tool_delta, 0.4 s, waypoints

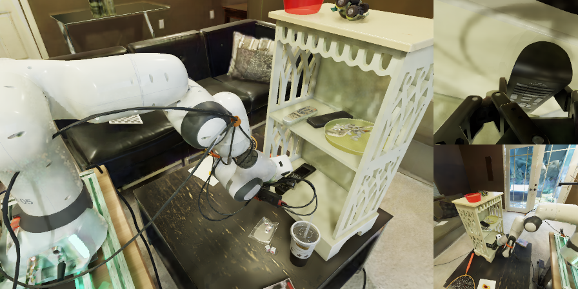R 264 779 795, 55 73 40, -71 15 68, 52. Camera 894, -2 58 81, 100 3 0

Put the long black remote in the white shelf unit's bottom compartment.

R501501500500500500532
